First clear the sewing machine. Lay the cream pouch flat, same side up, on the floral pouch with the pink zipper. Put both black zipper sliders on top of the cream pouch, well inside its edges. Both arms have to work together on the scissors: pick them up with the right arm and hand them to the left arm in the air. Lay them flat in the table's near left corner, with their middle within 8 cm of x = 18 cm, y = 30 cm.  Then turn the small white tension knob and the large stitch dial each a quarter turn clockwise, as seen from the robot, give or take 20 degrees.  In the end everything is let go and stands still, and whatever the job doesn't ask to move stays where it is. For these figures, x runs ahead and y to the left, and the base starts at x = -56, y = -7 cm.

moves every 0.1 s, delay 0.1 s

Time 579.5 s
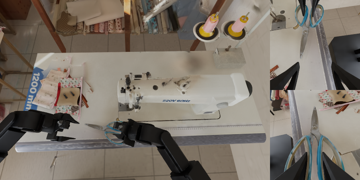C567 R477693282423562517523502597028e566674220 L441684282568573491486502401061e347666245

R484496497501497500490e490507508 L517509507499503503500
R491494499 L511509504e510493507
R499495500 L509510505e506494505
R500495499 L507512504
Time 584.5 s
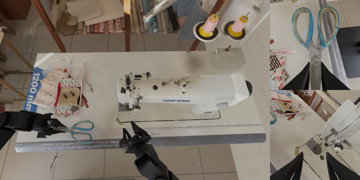C567 R494678287460529587569447549044e573684198 L421697285565576494490501400019e337666237

R505504500509511496500 L463499504499495498490
R505505500509511496500 L463501505499494498490
R504506501509512496500 L460501506499494499490
R503509503508511496500 L460502507499494500490
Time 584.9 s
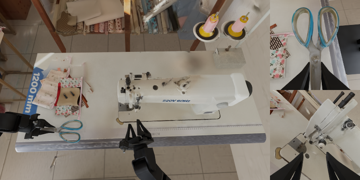C567 R501675289484511598573434519044e568692197 L406698285565576497493502400019e330664230

R502509509507510497500 L462502507499493499490
R506511517506511496500 L463503506499494498490
R503513522502507498500 L467508504499495499490
R498514522 L472510506499495500490
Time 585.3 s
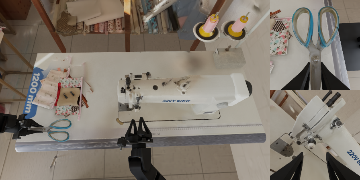C567 R504675293497500600571430502044e563698198 L395699286566575499497502400019e326663226

R498507515499501499500 L482507504499496500490
R497505513 L487507504499496499490
R495508513 L488507502
R496506514 L488508502
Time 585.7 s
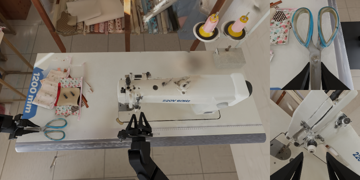C567 R505676299500500600571430500044e560699201 L390702286566575500499501400019e325664224

R496506511 L489506503
R495507506 L490504503
R494506502 L491505503
R494507501 L491507502
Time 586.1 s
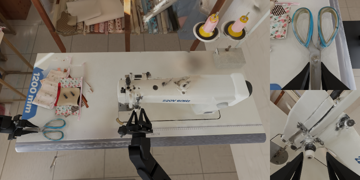C567 R505676302500499600571429499044e559699204 L388704286566575501499501400019e325666224

R494506501 L491507502
R494506501 L492506502
R494506501 L494503503
R496504500 L496501503
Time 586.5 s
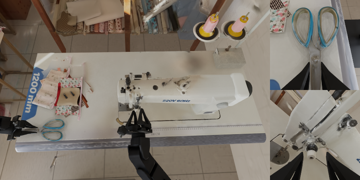C567 R504677303500500600571429500044e559699204 L386706286566575501500501400019e325667223

R499502500 L498500502
L498499502
L498499502
L499500502
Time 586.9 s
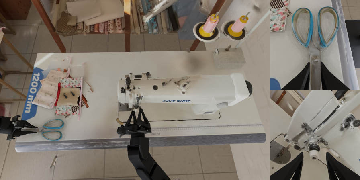C567 R504677303499500600571429501044e559699204 L385706286566575501501501400019e325667223

hold
hold
hold
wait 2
R500500500500500500490 L500500500500500500527
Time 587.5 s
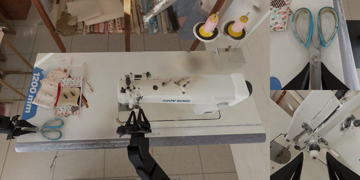C567 R504678303499500600571429501044e559699204 L385707287566575502501501400019e325667223

R500500500500500500490 L500500499500500500528
R500500500500500500480 L500496500500500500523
R500500500500500500480 L500492499500501501505
R500500500500500500483 L498484499
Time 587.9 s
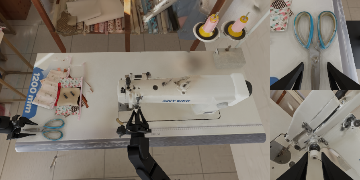C567 R504678303499501600571429501022e559700204 L385706287567574501501500400044e324667223

R500500500500500501487 L497479500
R500500500500500513492 L491475500
R500500500500500522492 L492477498
R499499500500500518492 L494483498
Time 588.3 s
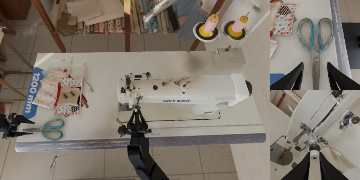C567 R504678303499500600578438501018e557701204 L384699287567574501502500400045e323662223

R500499500500500521490 L495487497
R501499500500500526490 L495488497
R500499500500500524490 L494488497
R500499500500500520490 L494488498
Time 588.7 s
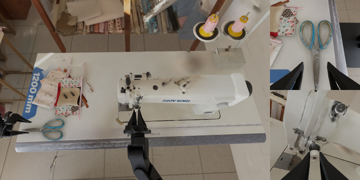C567 R504678303499500600594466501018e551708202 L383695288567574501502500400045e322658223

R500499500500500513490 L495492498
R500499500500500520490 L495492498
R501499500499500530490 L494492498e496486497
R500499500500500534490 L492490499
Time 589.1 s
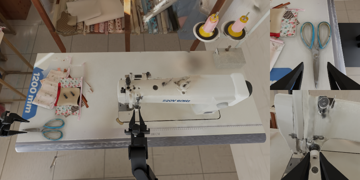C567 R503678303498501600600495502018e544714201 L382693287568574501501500400045e322656223

R501499500500501521490e473517496 L491493499
R501499500500501527490e463519497 L495497498
R501499500500500542490 L497499498
R500498500500501541490 L497499498
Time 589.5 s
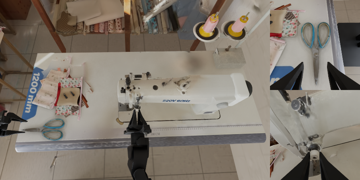C567 R503678303498501600592539502018e531721199 L381691287567574501501501400045e321653223

R502499500499501533490 L497499498
R502498500500500518490 L497498499
R502498500501501505490 L498498500
R502498500
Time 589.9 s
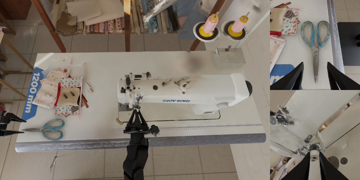C567 R503678303499500600571571501018e515727199 L380691287566575501501501400045e321653223

R502499500
R502499500
R502499500
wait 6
R502499500
R502499500500500500540
R502499500500500500540
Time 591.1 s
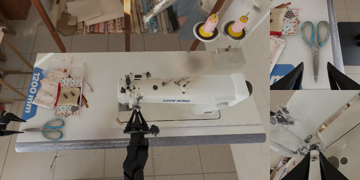C567 R503678303499500600571571501022e515727198 L380691287566575501501501400045e321652223

R503499487500500500540
R504499474500500499523
R514496472501500493510
R526494478501500488500
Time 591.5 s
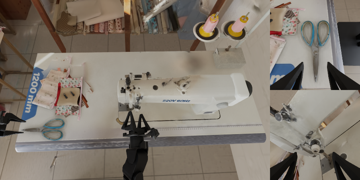C567 R502678298497501600571570502069e517727195 L379691287566575501501501400045e321652222

R539491488502502484500
R541491493502502483500
R540495497500501482500
R541498499499501483500
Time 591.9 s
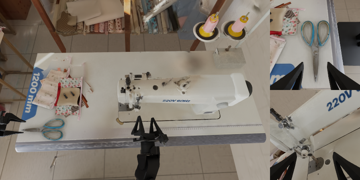C567 R515675294497499600585553503070e531724189 L379691287566575501501501400045e321652222

R541501499499502483500
R541501499499502484500
R540500499499502484500
R542499499499502483500
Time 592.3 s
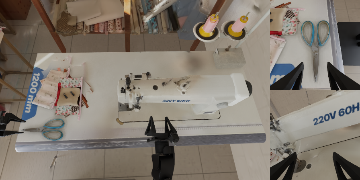C567 R528674294497499600595531503070e547716184 L379691287566575501501501400045e321652222

R541500499499502483500
R542500499499502484500e528476484
R541499500499502484500
R543498500499503483500
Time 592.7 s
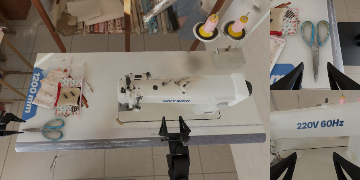C567 R542673294496499600600508504070e560707178 L379691287566575501501501400045e321652222

R543498499499502482500
R543498499499502482500
R544499499499503483500
R543498499499503483500
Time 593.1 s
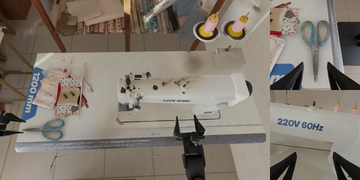C567 R556672294496499600599484504070e569696173 L379691287566575501501501400045e321652222

R543498499499503482500
R542498499499502483500
R542498499499502483500
R543498499499503483500
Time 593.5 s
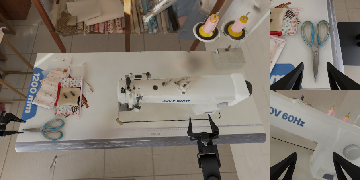C567 R570671294496499600592461503070e576685170 L379691287566575501501501400045e321652222

R543497499499503483500
R542496499499502483500
R539497501499502484500
R535499504498502486500
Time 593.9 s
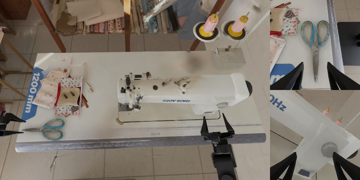C567 R585669294497499600580440501070e581675169 L379691287566575501501501400045e321652222

R522501504498501491500
R514498509499501495500e501497510
R507497512500501496500e500501514
R506495513
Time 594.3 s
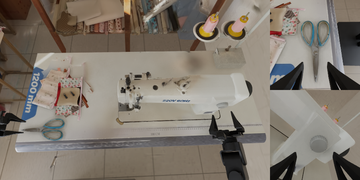C567 R593669297498501600572431502070e582670172 L380691287566575501501501400045e321652222

R503502508
R502502507
R500501507
R499500508
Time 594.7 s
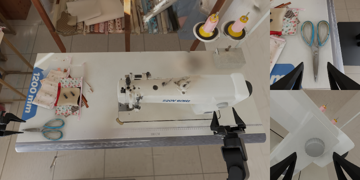C567 R595669300499500600572431501070e582670176 L379691287566575501501501400045e321652222

R500501508
R501501508
R500501507
R500500504
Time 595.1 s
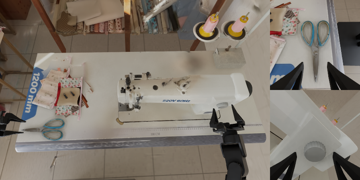C567 R595669303499500600572431501070e582671178 L379691287566575501501501400045e321652222

R499501502
hold
hold
hold
hold
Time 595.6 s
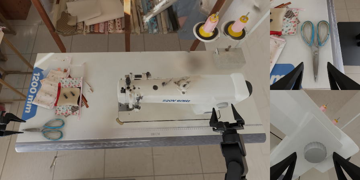C567 R595669304499500600572431501070e582671179 L379691287566575501501501400045e321652222

hold
R499498500500500499490
R499497500500500499490
R498497500500500499480
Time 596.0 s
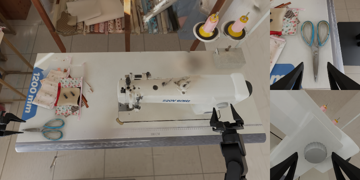C567 R594669304499501600572430501062e582671179 L379691287566575501501501400045e321652222

R498497500500499499480
R498497500500499500480
R498498500500500500480
R497497500500499513490
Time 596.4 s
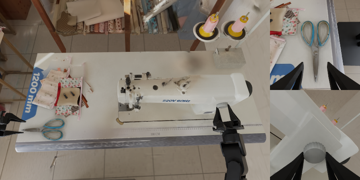C567 R595669304500500600572430501041e582672180 L380691287566575501501501400045e321652222

R498497500500499526490
R498500500500500538490
R498500500501500546490
R498500500501500549490
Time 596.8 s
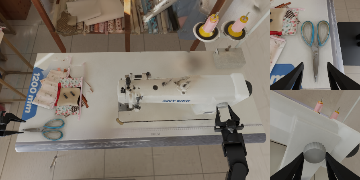C567 R594669304499502600594467501041e579677181 L380691287566575501501501400045e321652222

R499499500501500551490
R499499501501500549490
R498499501501500548490
R498497500502501540490
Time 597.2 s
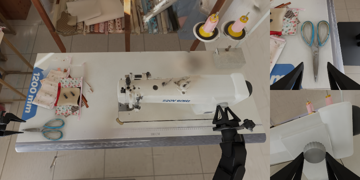C567 R594669304498502600592540501041e572690185 L380691287566575501501501400045e321652223

R499497500502501532490e480524515
R499497500501500518490
R499497500502500506490
R499498500
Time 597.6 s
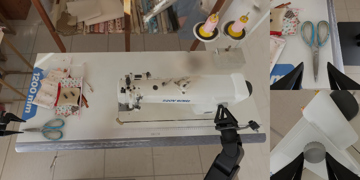C567 R594669304498501600572570500041e566697189 L380691287566575501501501400045e321652223

hold
hold
hold
hold
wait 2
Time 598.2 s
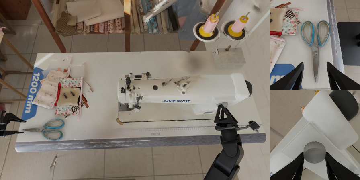C567 R594669304498501600571571500041e566697189 L380691287566575501501501400045e321652223

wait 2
R500499500500500500530
R500499500500500500530
R501499490500500499521
R501499481
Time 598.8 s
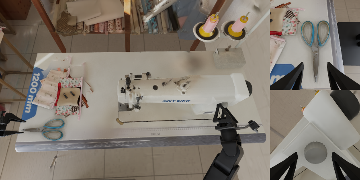C567 R593668304498500600570571501068e566698189 L380691287566575501501501400045e321652223

R502500476
R501500478
R501498481
R501498487
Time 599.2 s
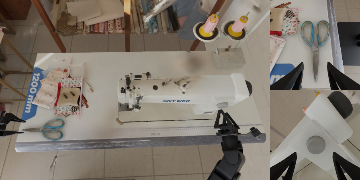C567 R593668297498500600570571502069e565700184 L379691287566575501501501400045e321652222

R501499489
R501500490
R501501489
R500500490
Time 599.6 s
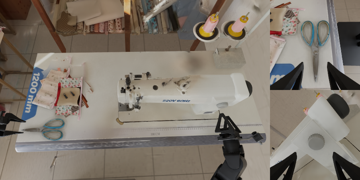C567 R594668293498499600570571502069e565700181 L379691287566575501501501400045e321652222

R500500490
R500501490
R500502493
R500502496
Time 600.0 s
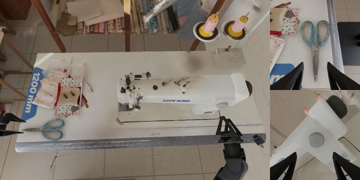C567 R594668291498499600571571502069e565701178 L379691287566575501501501400045e321652222

R500501498
R500501498
R500500498
hold
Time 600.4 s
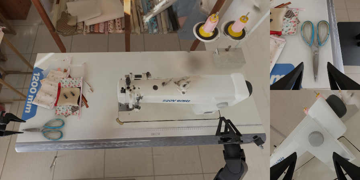C567 R594668290498500600571571502069e565701178 L379691287566575501501501400045e321652222

hold
hold
hold
hold
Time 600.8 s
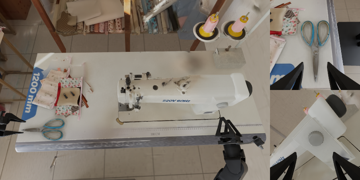C567 R594668290498500600571571502069e565701178 L379691287566575501501501400045e321652222

hold
hold
hold
hold
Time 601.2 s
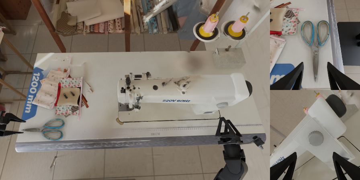C567 R593668290498500600571571502069e565701178 L379691287566575501501501400045e321652222

hold
hold
hold
hold
